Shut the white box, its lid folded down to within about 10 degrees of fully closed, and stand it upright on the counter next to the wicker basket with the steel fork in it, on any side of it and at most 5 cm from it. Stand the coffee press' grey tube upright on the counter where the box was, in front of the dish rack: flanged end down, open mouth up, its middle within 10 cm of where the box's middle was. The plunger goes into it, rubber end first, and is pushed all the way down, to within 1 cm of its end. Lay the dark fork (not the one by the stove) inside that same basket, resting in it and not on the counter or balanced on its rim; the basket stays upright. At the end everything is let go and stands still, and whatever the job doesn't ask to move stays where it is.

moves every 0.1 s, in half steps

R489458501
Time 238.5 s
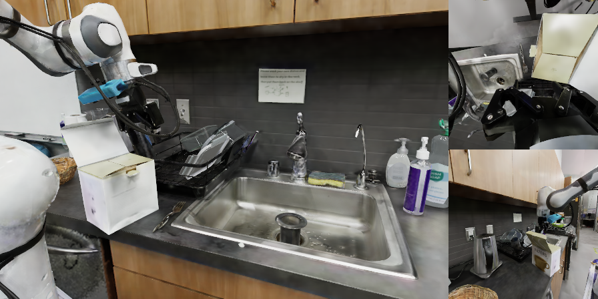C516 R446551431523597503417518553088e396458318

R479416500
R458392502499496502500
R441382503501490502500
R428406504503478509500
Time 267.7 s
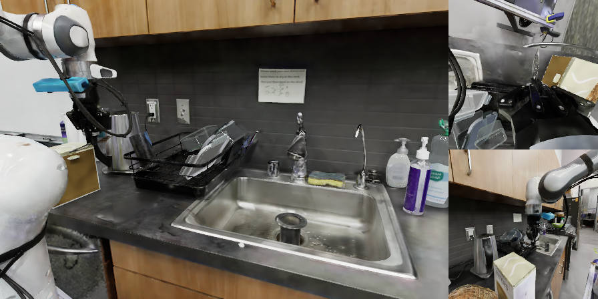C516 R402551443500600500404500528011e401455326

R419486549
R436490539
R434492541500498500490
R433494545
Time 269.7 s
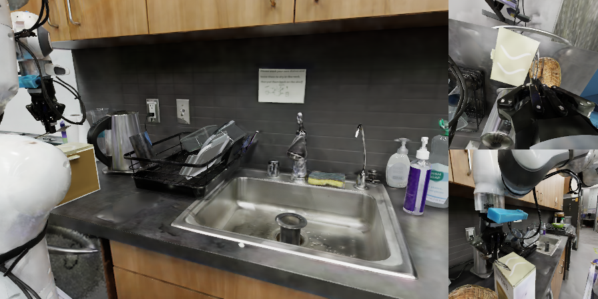C516 R353549474501600504402500522011e408458367

R421548568496496501490
R424558565493496502490
R432560561491496502490
R448548549494496500490
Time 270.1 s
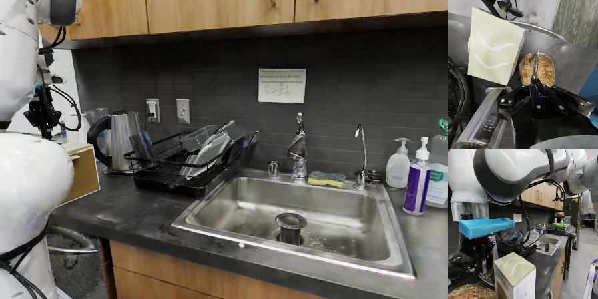C516 R344556482499600501402499520011e409464381

R454542543494498498490
R462536537
R463532533499498498490
R467528528499496496490
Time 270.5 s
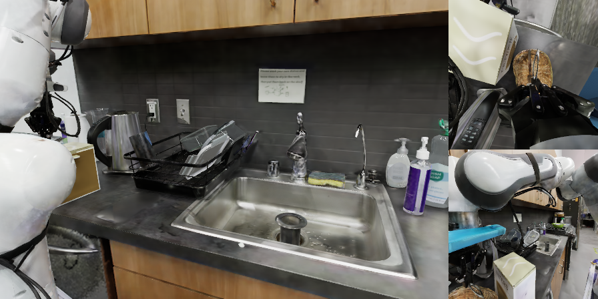C516 R340561486498600498402498520011e408470390

R472526525
R477520522
R478518518499498496490
R480516517
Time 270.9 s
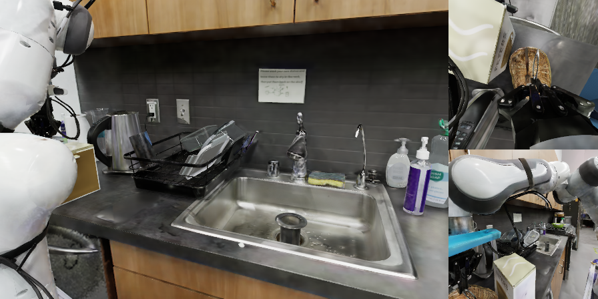C516 R337564488497600496402498520011e407474394

R481516515
R481518515502498494490
R484514512502498494490
R487510509502496494490
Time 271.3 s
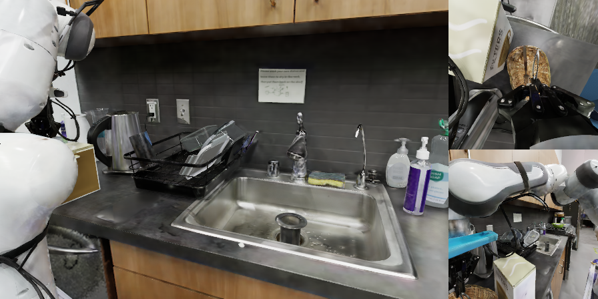C516 R336566490497600495402498520011e406476396

R489506507504498495490
R492502506504498493490
R493502504504496493490
R493502504504496493490
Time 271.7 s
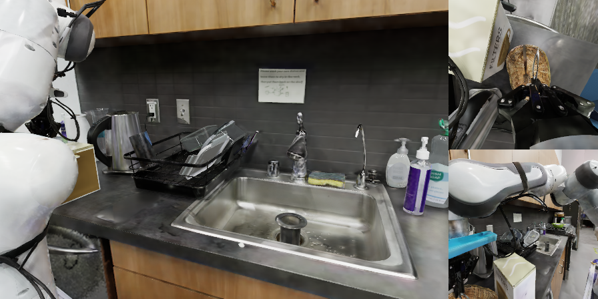C516 R336566490498600495402498519011e406477397

R491504502504498495490
R493502502
hold
hold
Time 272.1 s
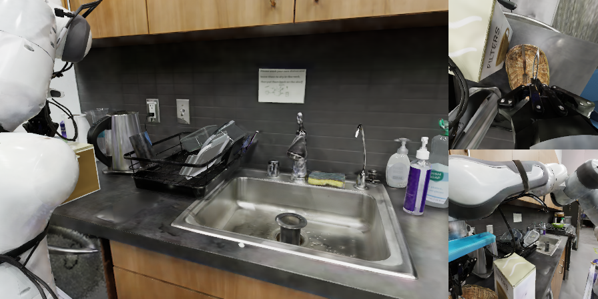C516 R334567490500600497402500518011e404477397

hold
hold
hold
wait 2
R499530498491500503490
